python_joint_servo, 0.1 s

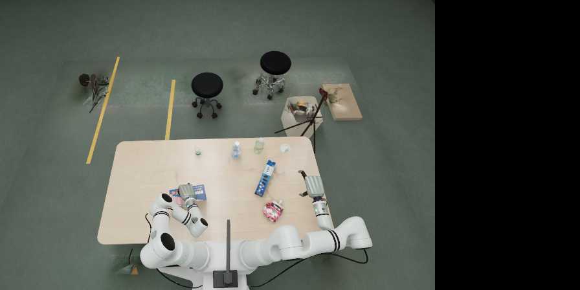R joints 5 -63 4 -91 -86 85 -1, 333 -426 277, 37 52 -77, 90 1 44, 103, tips -28 72 135, -31 167 131, -37 89 85, -45 91 64, -61 91 54. L joints -63 -113 -10 -99 -1 112 66, 327 190 107, -6 10 -99, 98 18 -4, 89, tips -6 83 131, 5 162 135, 16 87 86, 30 90 69, 48 90 62. Camera -90 31 1440, 50 -2 -87, -2 -100 0
right.servo_j([0.082, -1.100, 0.072, -1.595, -1.494, 1.484, -0.025])
right.gripper.move(0.103)
right.move_thumb(-0.028, 0.072, 0.135)
right.move_index(-0.031, 0.167, 0.131)
right.move_middle(-0.037, 0.089, 0.085)
right.move_ring(-0.045, 0.091, 0.064)
right.move_little(-0.061, 0.091, 0.054)
left.servo_j([-1.093, -1.975, -0.172, -1.727, -0.026, 1.952, 1.153])
left.gripper.move(0.089)
left.move_thumb(-0.006, 0.083, 0.131)
left.move_index(0.005, 0.162, 0.135)
left.move_middle(0.016, 0.087, 0.086)
left.move_ring(0.030, 0.090, 0.069)
left.move_little(0.048, 0.090, 0.062)

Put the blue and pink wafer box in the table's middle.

left.servo_j([-1.140, -1.943, -0.107, -1.750, 0.025, 1.852, 1.177])
left.gripper.move(0.074)
